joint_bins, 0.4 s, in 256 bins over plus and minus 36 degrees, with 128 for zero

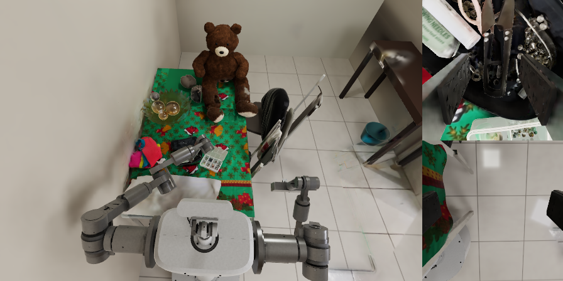R joints 120 -70 -83 -115 21 130 1, 399 -439 94, 27 -3 -96, 0 -100 3, 94. L joints -140 -113 147 -38 -14 89 -114, 641 127 49, 19 22 -96, 88 -48 7, 43. Camera -150 -16 1395, 57 2 -82, 5 -100 2

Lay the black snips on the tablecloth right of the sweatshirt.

128 128 128 128 128 128 128 255 128 127 128 132 128 125 128 89
